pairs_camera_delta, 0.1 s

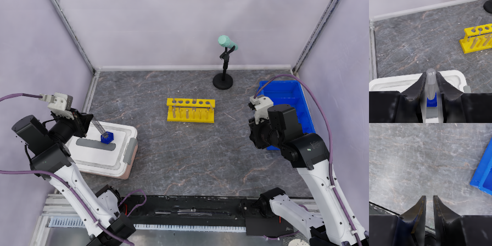R 237 43 775, -26 -20 94, 92 -36 17, 11. L -323 -28 750, 29 -69 67, 96 22 -18, 9. Camera 967, -4 -50 -87

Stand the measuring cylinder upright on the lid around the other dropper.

R: position x=+0 y=+0 z=+0 rotation rx=+0.1 ry=-0.1 rz=+0.1 grip=+1 | L: position x=-1 y=-2 z=-2 rotation rx=+0.8 ry=-0.7 rz=+0.3 grip=-9
